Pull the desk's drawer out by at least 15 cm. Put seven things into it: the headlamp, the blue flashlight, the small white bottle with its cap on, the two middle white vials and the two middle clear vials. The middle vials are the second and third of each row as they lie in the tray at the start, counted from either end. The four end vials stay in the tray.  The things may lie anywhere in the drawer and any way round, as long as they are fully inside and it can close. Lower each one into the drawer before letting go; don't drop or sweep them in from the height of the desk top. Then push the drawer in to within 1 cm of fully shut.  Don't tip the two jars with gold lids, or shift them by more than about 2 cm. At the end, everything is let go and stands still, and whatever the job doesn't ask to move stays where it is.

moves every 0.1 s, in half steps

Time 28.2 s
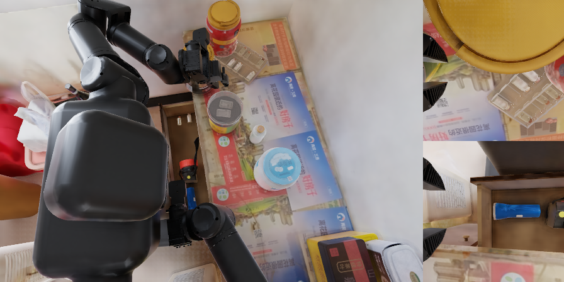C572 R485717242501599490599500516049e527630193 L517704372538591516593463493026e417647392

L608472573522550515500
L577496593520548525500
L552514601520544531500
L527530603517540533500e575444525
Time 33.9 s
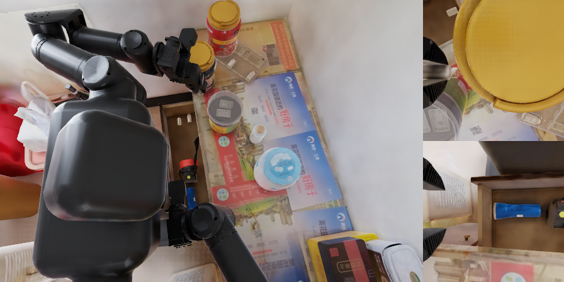C572 R485717242502599490599500516049e527629193 L493706365532595506592470476020e389645371

L414616469494466513490e459482449
L415618461496466514490
L425622448498468512490
L435624446500468510490
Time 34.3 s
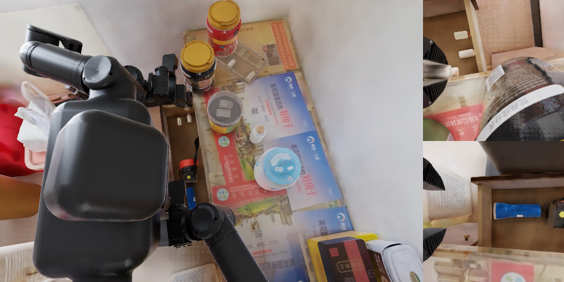C572 R485717242502599490599500516049e527629193 L478730360523596515597477499020e383648359

L458628441501472508490e498592407
L476632444503476509490e514602407
L495620455505480507490
L505606464507486505490
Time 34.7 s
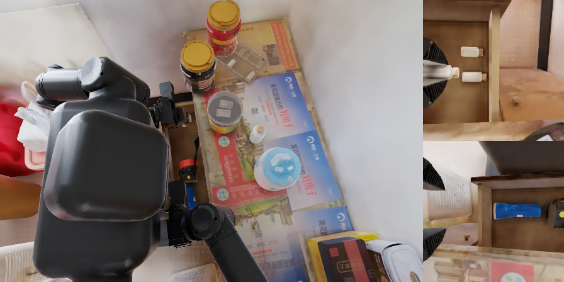C572 R485717242502599490599500516049e527629193 L473755352515596523597482514020e385666343

L507590481504492503490e538554492
L503578490e533534521
L500554500
L498538498
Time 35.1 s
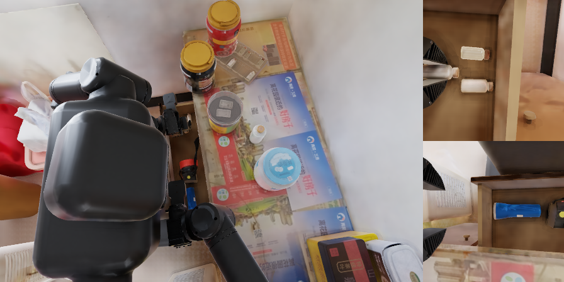C572 R485717242502599490599500516049e527629193 L474769350514596524597482516020e391674343

L500520500502500500514
L500508500504500501507e513508518
L498502498e511506520
hold
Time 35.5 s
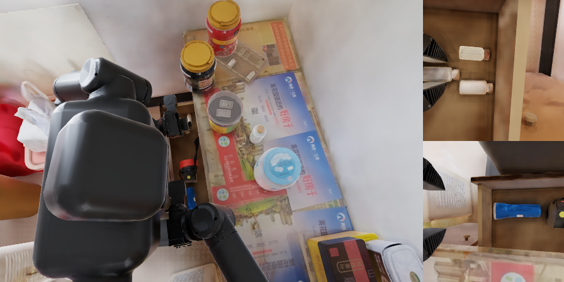C572 R485717242502599490599500516049e527629193 L474770350513596525597482516027e393675345

hold
hold
hold
L500470500
L500438500
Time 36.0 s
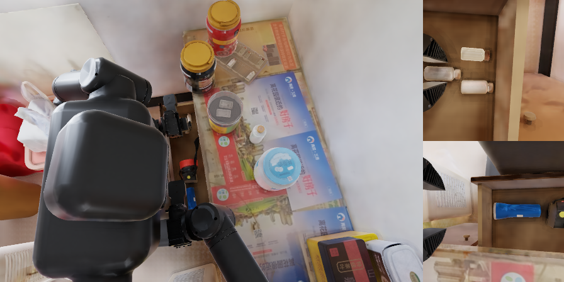C572 R485717242502599490599500516049e527629193 L474767350513596525597483516027e391672346

L496408512496504497500
L489390523491510495500
L493376535489516492500
L502372541489520492500
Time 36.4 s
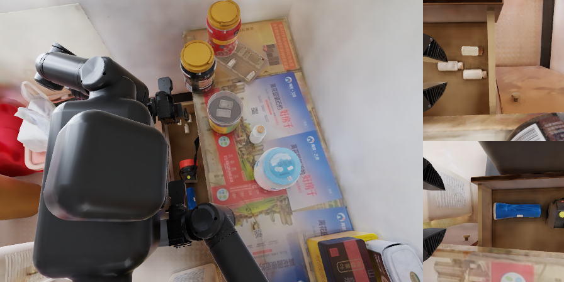C572 R485717242502599490599500516049e527629193 L473744354518597517597480510027e386655359

L524372544491524493500
L538374544493528493500
L557380541495532491500e505410537
L567388540499532494500e507454519
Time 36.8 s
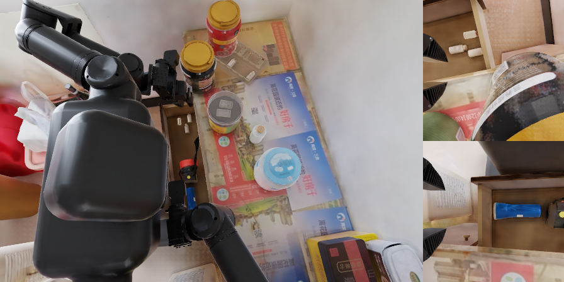C572 R485717242502599490599500516049e527629193 L481720360524597503597476492027e387634373

L578386534503530492500
L587384523504532488500
L601396511506532489500
L612410511510532489500
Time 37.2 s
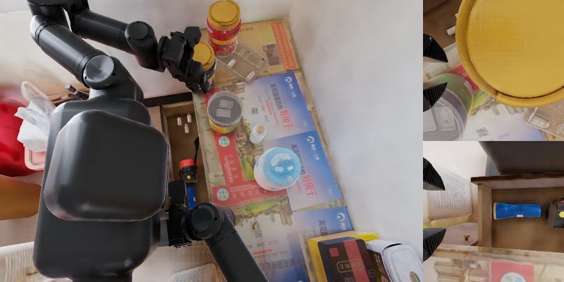C572 R485717242502599490599500516049e527629193 L498699363528596499591472470027e398634383

L622442524511530496500
L626472547512526500500
L612500574513518508500
L597516594516512515500
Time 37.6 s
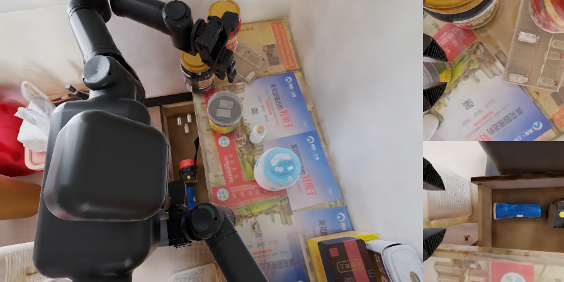C572 R485717242502599490599500516049e527629193 L522695374525597502585479452027e424633398

L583526608517508519500
L572532612517506519500
L561540616519504521500
L555546618519504523500
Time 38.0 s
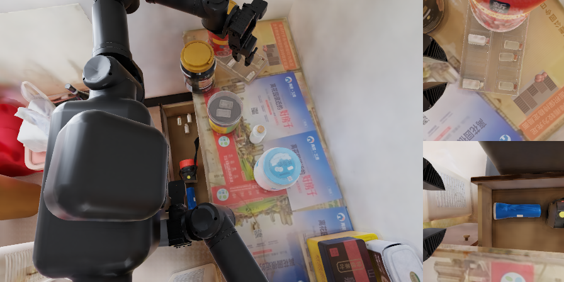C572 R485717242502599490599500516049e527629193 L537702397512598514584498445027e446629402

L546550608517502521500
L537552601515500519500
L524550581514500516500
L517544563510500512500
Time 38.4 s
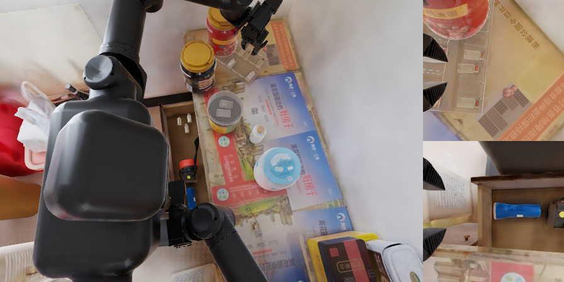C572 R485717242502599490599500516049e527629193 L544711416501597525582513445027e463627401

L507526531505500507500
L499510510
hold
hold
L499528506
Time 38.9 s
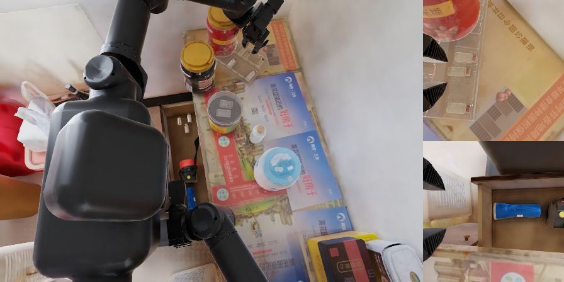C572 R485717242502599490599500516049e527629193 L545714419500597526582515445027e467627400

L498554512500502500500
L495566517
L495566519
L496552516
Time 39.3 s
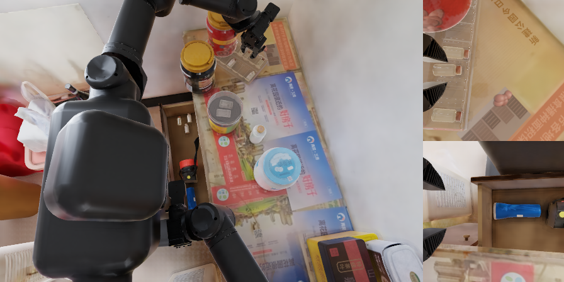C572 R485717242502599490599500516049e527629193 L545726422500597526582515444027e471629399

L494540511
L497522506
L497512504
L502506502502500500483
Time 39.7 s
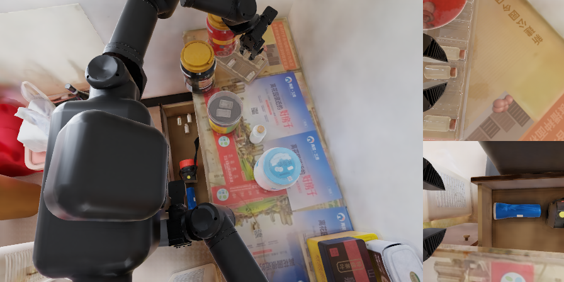C572 R485717242502599490599500516049e527629193 L545730423500597526582515444024e472630398

L500502500504502499483
L500502500500502500488
L498502498496500501493
L500496500498498502493
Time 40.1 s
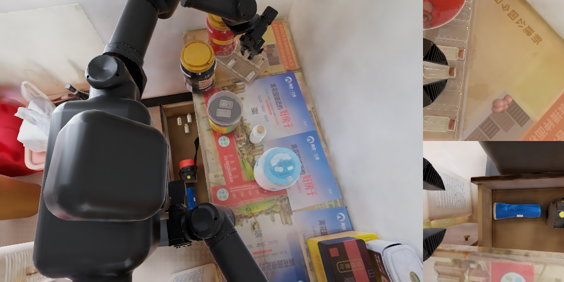C572 R485717242502599490599500516049e527629193 L545730423499597526582516444017e473630398

L500490500500500500493
L502490500
L502494500
L502496500
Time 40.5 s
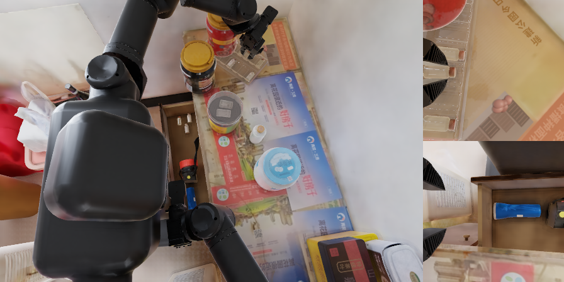C572 R485717242502599490599500516049e527629193 L545730423499596526581516444017e472630398

hold
hold
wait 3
L502472502
L502442502
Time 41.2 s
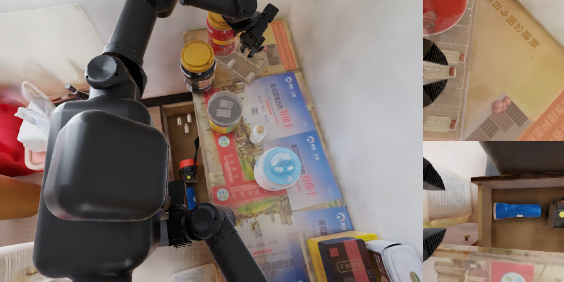C572 R485717242502599490599500516049e527629193 L544726424499596527581516444017e470629399

L504422486499496496490
L503418468499492492490
L493426440499482482490
L482436416498476473490
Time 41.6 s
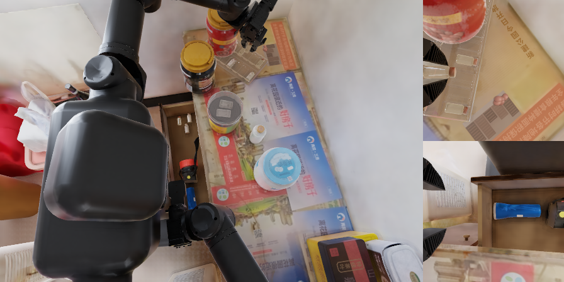C572 R485717242502599490599500516049e527629193 L543710416504596527588509454017e459627402

L467454398494472473490
L464464391492470472490
L456476392492470474490
L451484394490470474490
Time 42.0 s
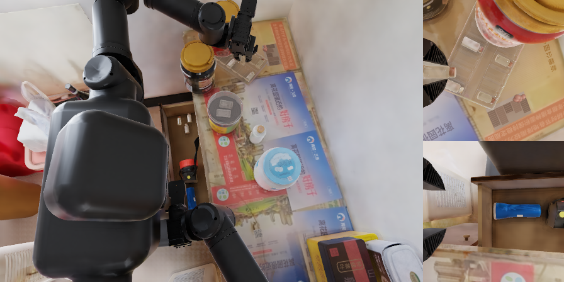C572 R485717242502599490599500516049e527629193 L535702397518595525597488477017e443630402

L439500396487468480490
L428508400484466483490
L407524407481466491490
L388540414480466497490
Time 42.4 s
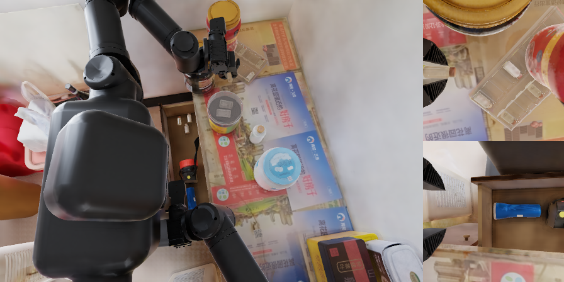C572 R485717242502599490599500516049e527629193 L519704378523595520597475506017e436632402

L380556427481470505490
L376564437482474511490
L377572445485478516490
L379578445487484518490
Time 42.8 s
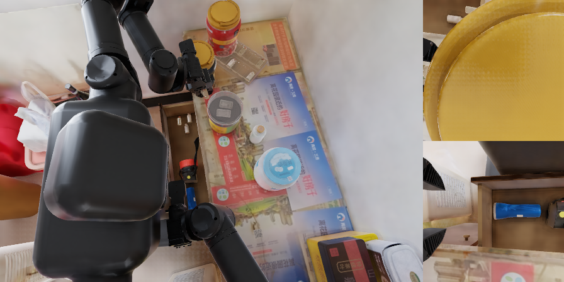C572 R485717242502599490599500516049e527629193 L496718367514598513595483527017e433634401

L382580448491490519490
L386578452495492517490
L401578457499500520490
L415580459499506522490
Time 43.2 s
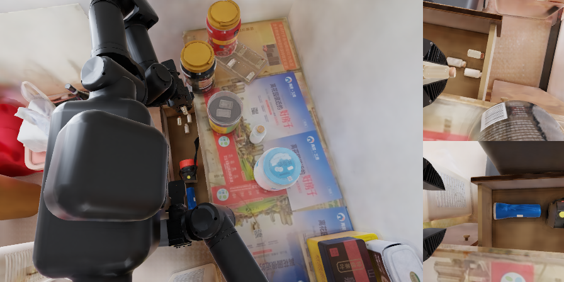C572 R485717242502599490599500516049e527629193 L475733357501599510595496531017e435640400

L437594462501518522490
L453570479505512519490e521568483
L443590475506518525490e525596469
L438614466509522532490e543618456
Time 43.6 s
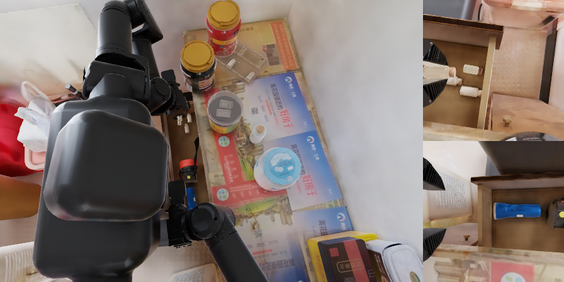C572 R485717242502599490599500516049e527629193 L468745354492599511596505527017e439651397

L445630463513528536490e557630442
L466628473512526526490e539610445
L486616486508520513490e515580454
L494572501503506505490
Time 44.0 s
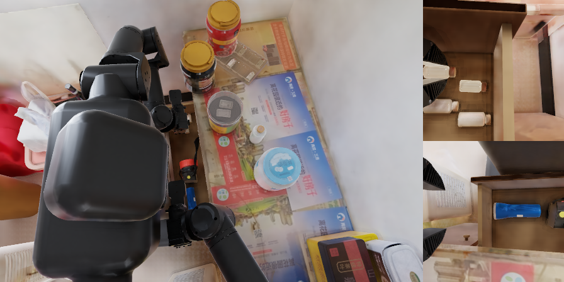C572 R485717242502599490599500516049e527629193 L463766349481597517597517515017e443669389

L497540510
L495522503504500503514
L495508503506500503511
L498502500504500501508e491510491
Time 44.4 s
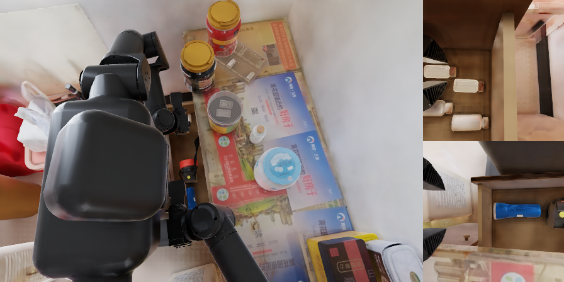C572 R485717242502599490599500516049e527629193 L463770350480596520597517516026e443671387

Le487506494
L490504500
L494502501
L496500501
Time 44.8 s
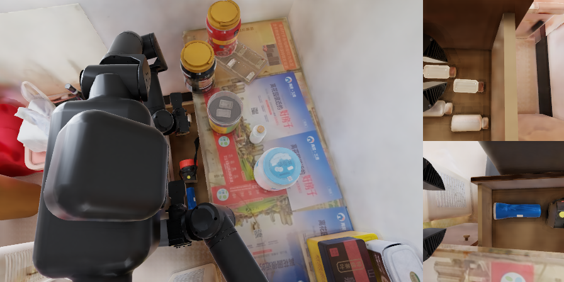C572 R485717242502599490599500516049e527629193 L462770350480596520597517516026e442672386

hold
hold
L500470502
L500438500
L515422506496520489500
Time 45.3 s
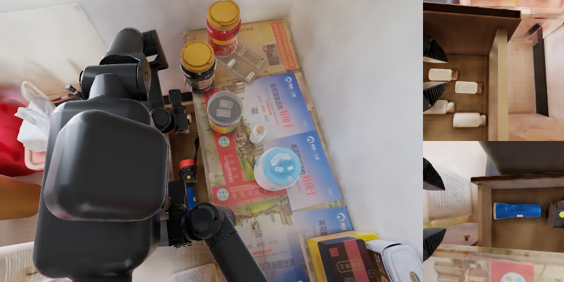C572 R485717242502599490599500516049e527629193 L463762350482596520598516513026e442667389

L526418512491538478500
L526418516492548471500e472394552
L521422509495552469500e475386545
L513426506497552469500
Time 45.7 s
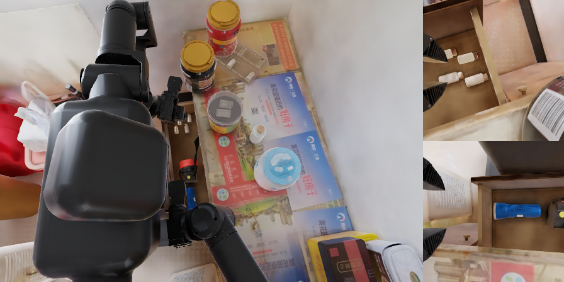C572 R485717242502599490599500516049e527629193 L471745353513598518597491478026e440646399

L516428504499552469500
L514430504500552472500
L516430504500552472500
L518428503502554474500
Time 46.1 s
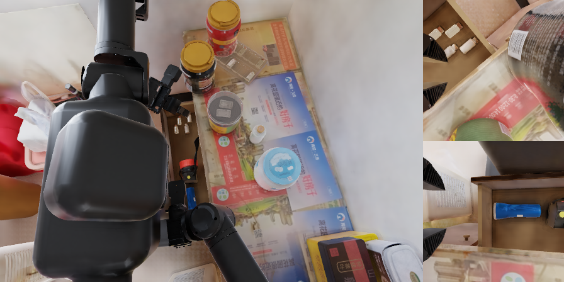C572 R485717242502599490599500516049e527629193 L478729353542591506576469443026e444621402

L520428501504554474500
L524426500504554474500
L524426500506556477500
L529426498505558479511
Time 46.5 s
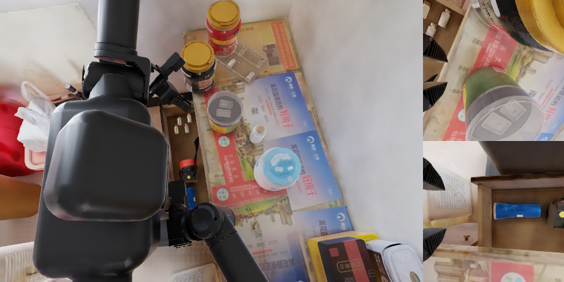C572 R485717242502599490599500516049e527629193 L485713352558580486539458418028e455598397

L531428497505558479511e569402444
L539430496507558479515e564414439
L541434494507560479510
L548440493505560479514
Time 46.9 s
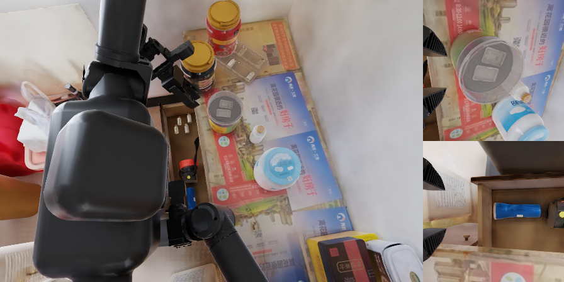C572 R485717242502599490599500516049e527629193 L493698349559571462493457410044e467581385

L552448494505560479510
L561460495505560481514
L567470498505562481510
L573480497505564481513
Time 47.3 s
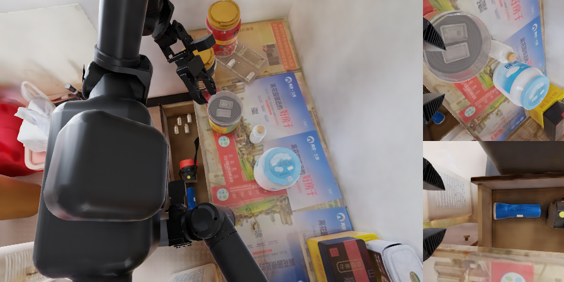C572 R485717242502599490599500516049e527629193 L505690348547564439449463422059e473574377

L579492500505562481509e516512502
L585500499505562483513e520528515
L589502499503562482510
L591508500503562482513
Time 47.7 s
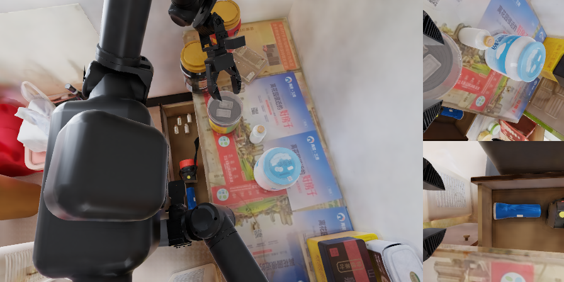C572 R485717242502599490599500516049e527629193 L521690348523561424416473453073e479580379

L591516498505562483509
L592522496505562483506
L592526494504562484500e563592512
L587532489505560483500e567602500
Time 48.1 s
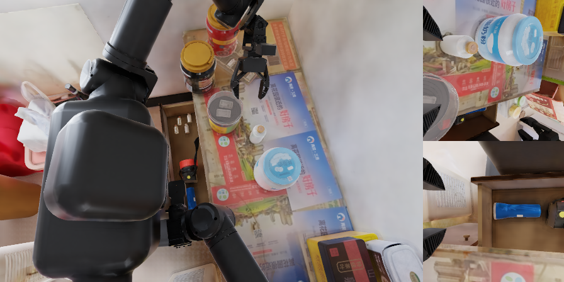C572 R485717242502599490599500516049e527629193 L539694347493563422401484496080e492597380

L589536485505558481500
L572548477505556481500
L561558469505552481500
L538562465504542486500
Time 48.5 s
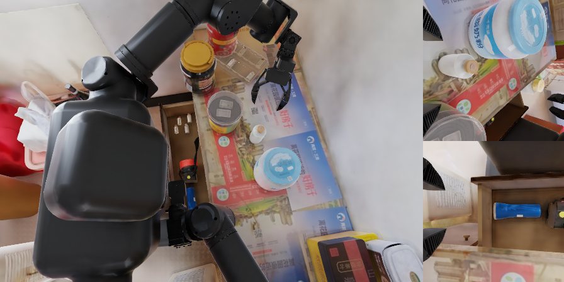C572 R485717242502599490599500516049e527629193 L553702342473568431406497534080e506617374

L524562461504534488500
L509538479501518494500
L503512492
hold
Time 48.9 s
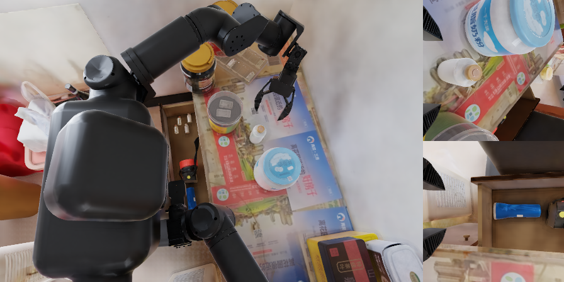C572 R485717242502599490599500516049e527629193 L555709338468569435411500545080e510627369

hold
hold
L491520480
L481542463
L469554451
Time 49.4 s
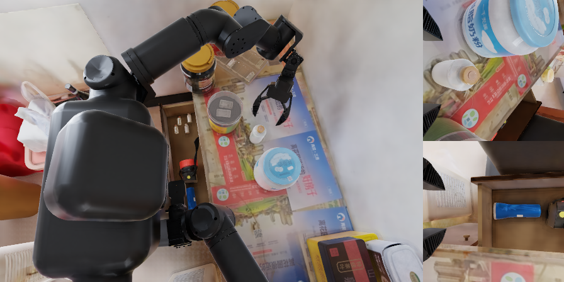C572 R485717242502599490599500516049e527629193 L553714333469569435410501544080e511628367

L467556451
L470550457
L475542464
L483526477502500502460
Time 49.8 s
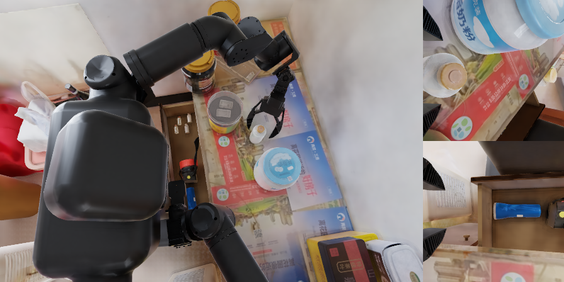C572 R485717242502599490599500516049e527629193 L549723325469569435410501544077e513629363

L488514488502500502460
L495506495500500500466
L498502498500502500484
L500502500500502500490
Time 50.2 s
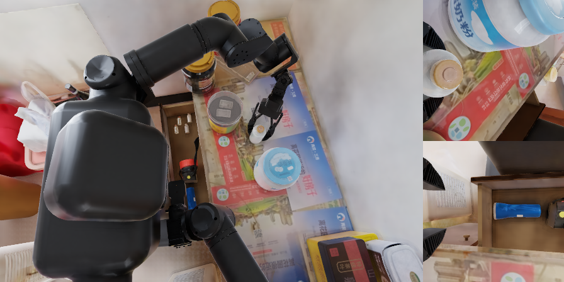C572 R485717242502599490599500516049e527629193 L548724324468569435410500544049e513629363

L500502498500500500491
L500502498500500500491
hold
hold
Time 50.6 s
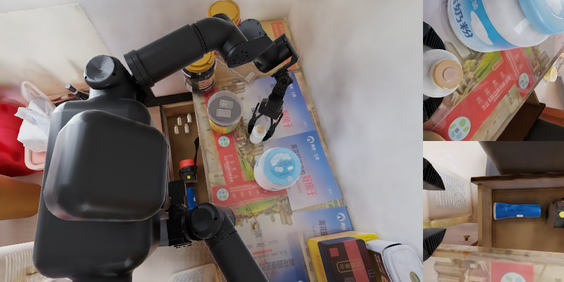C572 R485717242502599490599500516049e527629193 L548724324468569435410501545049e513628363

L498474500
L498444500
L493440483509490505490
L482454469518480513490
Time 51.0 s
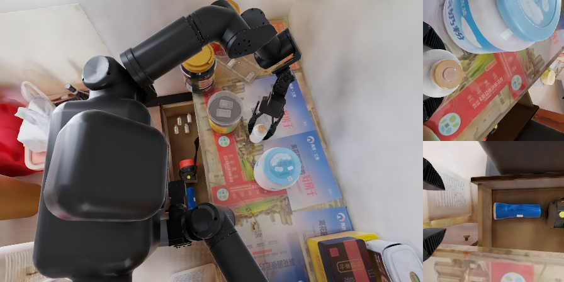C572 R485717242502599490599500516049e527629193 L546717322469571437408495539049e513616361

L452466454526476516490
L437474450530470515490
L408484456532470513490e465376462
L395492462535470511490e453390475
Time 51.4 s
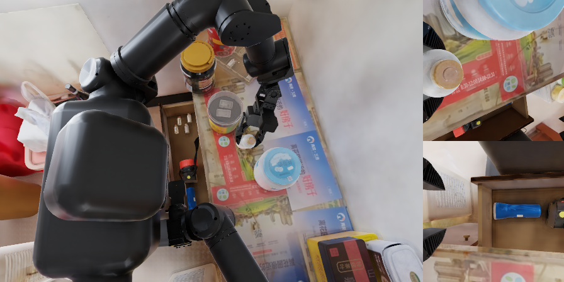C572 R485717242502599490599500516049e527629193 L532715313475582449403479514049e510591351

L378494465533474507490
L366502474536476503490
L358512493538478504490e463444480
L356516501536482503490e473470506
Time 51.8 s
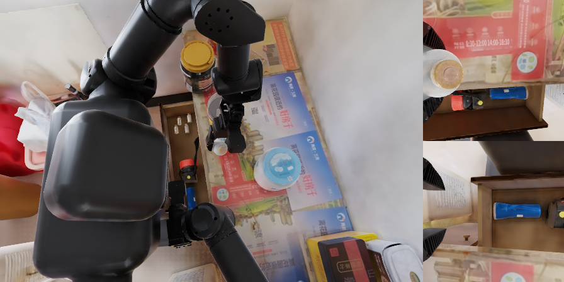C572 R485717242502599490599500516049e527629193 L506717311482594470403477488049e504578343

L364522502532486501490
L366534516535492499490
L378554534538496500490e554566480
L388568544540498502490e572608491
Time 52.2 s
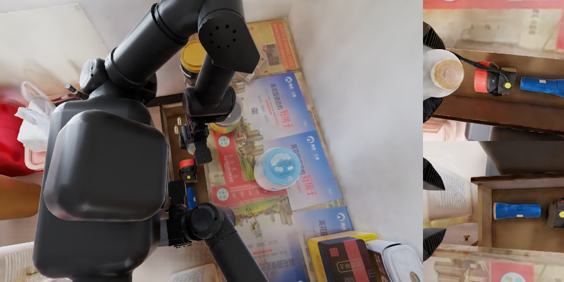C572 R485717242502599490599500516049e527629193 L483727318487599497404487475049e509585337

L408580545544500505490
L422588559552506506490
L457592556554512502490e551696485
L475594545556514504490e524714502
